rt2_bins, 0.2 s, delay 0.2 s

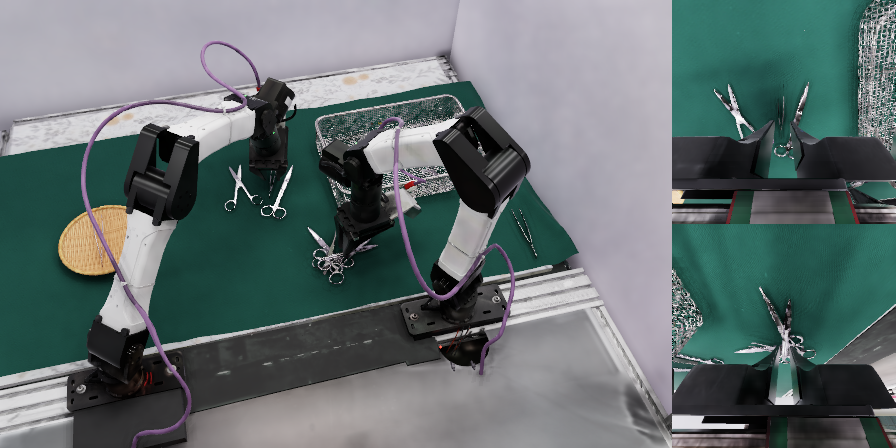R 181 -140 30, -1 0 -100, -98 -20 1, 16. L 409 -24 36, 42 -12 -90, -26 -97 1, 27. Camera -510 49 1008, 60 -14 -78, -23 -97 0

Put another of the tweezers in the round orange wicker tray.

0 128 128 128 128 128 130 210 128 127 130 127 127 128 182
